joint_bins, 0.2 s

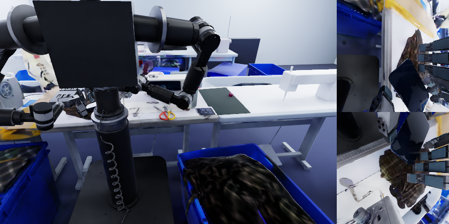R joints 110 -87 -136 -85 -4 20 3, 233 129 107, 8 -10 -99, -93 -36 -4, 53, tips -106 -51 140, -136 -142 124, -100 -149 125, -63 -152 125. L joints -43 -74 -39 110 128 -78 77, 174 220 94, 11 -11 -99, 80 60 2, 102, tips -111 44 143, -150 162 134, -124 182 135, -99 203 126. Camera -812 -185 621, 87 -10 -49, -11 -99 0

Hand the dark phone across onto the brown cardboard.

128 128 128 128 128 128 128 115 128 128 128 128 128 128 128 128 128 128 128 128 128 128 128 129 127 129 129 204 128 131 127 134 121 130 134 120 130 134 120 130
